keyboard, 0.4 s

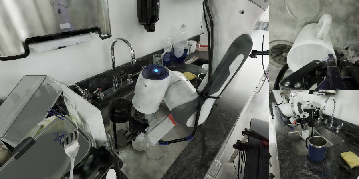R -20 497 409, -20 96 17, -71 -3 -70, 7. Camera 441, -2 53 84, 100 4 0

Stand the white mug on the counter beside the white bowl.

> r1 x7
